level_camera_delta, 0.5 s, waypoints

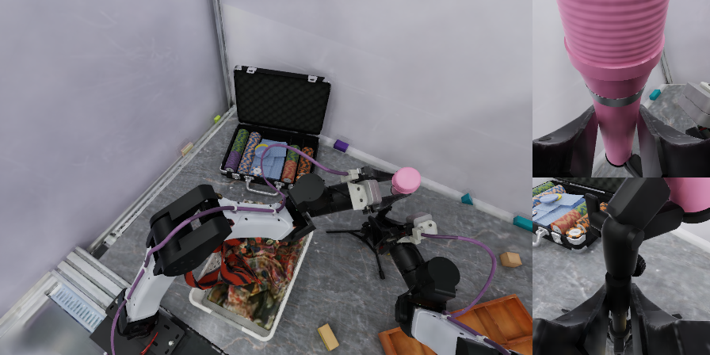R 274 655 322, -29 -4 96, 96 0 29, 18. L 280 503 321, 93 -37 4, 18 37 -91, 33. Camera 786, 0 83 56, 100 0 0

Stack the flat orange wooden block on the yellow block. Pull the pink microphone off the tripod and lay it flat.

R499528482496500501482 L493471491505501491467
